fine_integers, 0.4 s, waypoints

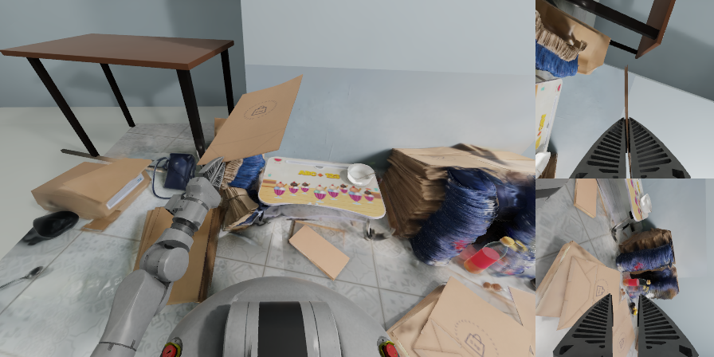R 43 -476 390, 76 -44 -49, 33 -39 86, 43. L 604 176 559, 96 -24 12, -3 36 93, 4. Base. Camera 45 26 975, 75 0 -66, 0 -100 0
4257,-47647,39011,19654,9134,7335,4297,60361,17561,55916,10038,11108,7915,351,0,0,0

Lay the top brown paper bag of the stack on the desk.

4279,-47625,39018,19654,9134,7337,4366,66972,3825,59806,11542,9062,6895,0,0,0,0
